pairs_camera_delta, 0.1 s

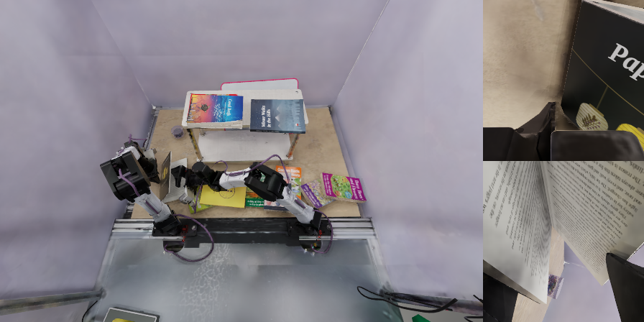R -311 70 964, -93 14 33, -36 -43 -83, 86. L -429 99 1015, 11 39 91, 96 -29 2, 0. Camera 952, -1 -49 -87

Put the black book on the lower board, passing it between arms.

R: position x=-13 y=-14 z=-32 rotation rx=+1.7 ry=-8.6 rz=+3.3 grip=-1 | L: position x=+0 y=+1 z=+0 rotation rx=-0.3 ry=+0.3 rz=+0.0
